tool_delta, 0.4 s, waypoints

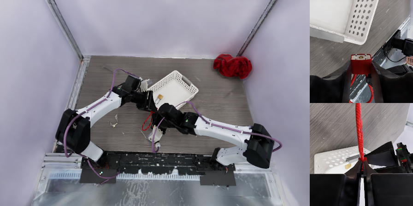R -1 784 345, -66 71 26, -64 -71 29, 4. L -2 794 391, 75 66 11, 65 -69 -30, 33. Camera 933, 1 88 48, 100 -1 0

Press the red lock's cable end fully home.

R504499499501495502496 L495500499499496500467
